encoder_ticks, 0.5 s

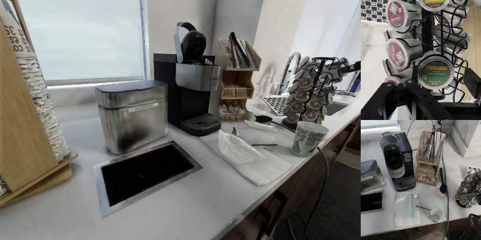R joints 16 -51 -68 -148 13 172 -68, 391 -413 295, 89 -11 -44, 13 99 1, 64. Camera 270 487 329, 74 -53 -42, -57 -82 4
2236,1464,1271,359,2201,4007,1269,64

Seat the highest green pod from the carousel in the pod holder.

2238,1489,1271,373,2205,4004,1272,64
